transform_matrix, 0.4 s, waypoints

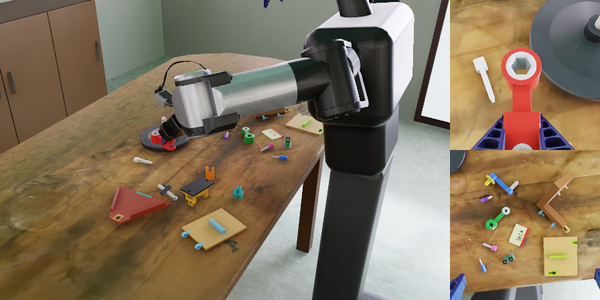R 321 -237 438, 30 -1 -95, -8 -100 -2, 103. L 498 127 81, 68 -16 -72, -22 -97 0, 26. Camera -241 1130 788, 40 -76 -51, -88 -47 0
right matrix: 0.951 -0.079 0.298 0.321 -0.081 -0.997 -0.005 -0.237 0.298 -0.019 -0.954 0.438; gripper: 0.103
left matrix: 0.699 -0.224 0.679 0.498 -0.161 -0.975 -0.156 0.127 0.697 -0.001 -0.718 0.081; gripper: 0.026

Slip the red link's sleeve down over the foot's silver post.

right matrix: 0.951 -0.078 0.300 0.321 -0.081 -0.997 -0.004 -0.237 0.300 -0.020 -0.954 0.438
left matrix: 0.667 -0.325 0.670 0.536 -0.229 -0.946 -0.231 0.044 0.709 0.001 -0.706 0.123; gripper: 0.000
